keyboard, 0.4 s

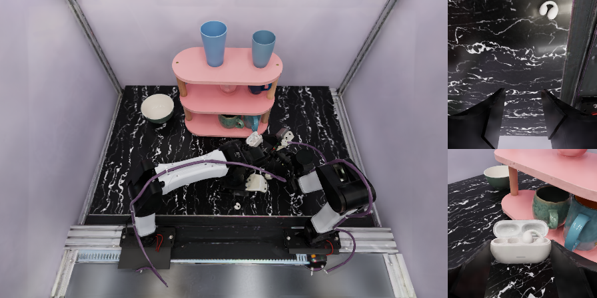R 123 809 500, -75 -11 65, 65 1 76, 68. L 4 844 331, 7 100 5, -15 6 -99, 46. Camera 973, -1 87 50, 100 1 0

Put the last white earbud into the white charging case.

R> w1 x41 L> d20 f60 s23 k1 e11 j1 z3
